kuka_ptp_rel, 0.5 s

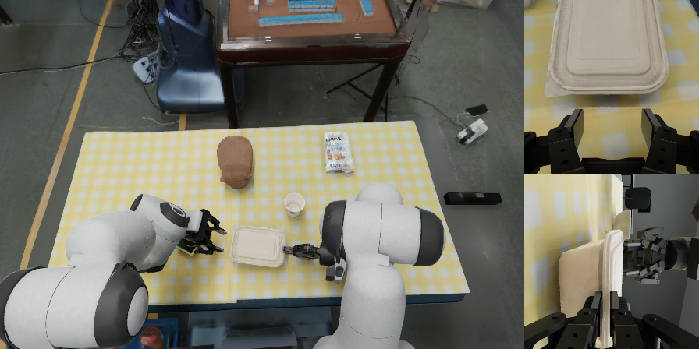R joints 2 34 -23 -149 85 86 43, 338 -143 60, 21 97 -14, 3 14 99, 7. L joints 0 11 -8 -146 -60 134 101, 386 84 68, -15 -62 -77, -98 21 2, 51. Camera 79 -49 1147, 45 -2 -89, -7 -100 -1

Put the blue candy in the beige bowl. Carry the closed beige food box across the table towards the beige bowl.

R: PTP_REL {A1 -0.23, A2 0.20, A3 0.24, A4 0.11, A5 0.04, A6 0.00, A7 -0.14}
R: GRIP(0.0)
L: PTP_REL {A1 -0.46, A2 -0.05, A3 0.39, A4 0.03, A5 -0.15, A6 -0.07, A7 0.02}
